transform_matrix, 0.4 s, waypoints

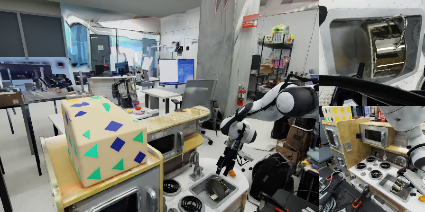R 616 -201 78, 1 51 -86, -1 86 51, 84. Camera 124 598 737, 78 -57 -27, -59 -81 0
matrix: -1.000 -0.008 0.005 0.616 -0.004 0.862 0.508 -0.201 -0.009 0.508 -0.862 0.078; gripper: 0.084

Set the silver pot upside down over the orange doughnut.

matrix: -1.000 -0.018 -0.015 0.618 -0.023 0.863 0.505 -0.185 0.004 0.505 -0.863 0.037
